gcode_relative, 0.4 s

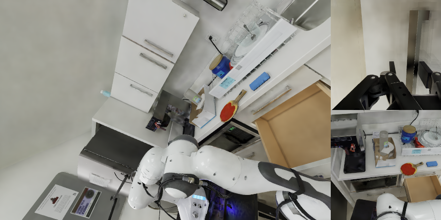R 220 -394 -283, 71 20 -67, 64 18 74, 39. Camera -15 -772 544, 50 85 -15, 30 -34 -89

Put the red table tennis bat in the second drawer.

G91 G1 X-0.3 Y-0.1 Z0.3 A0.0 B0.0 C0.0 S39.4
